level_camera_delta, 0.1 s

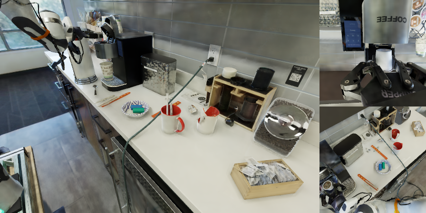R -372 176 1079, 73 16 67, -68 0 74, 44. Camera 515, 1 54 84, 100 -1 0

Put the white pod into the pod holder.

R512502514502502498499
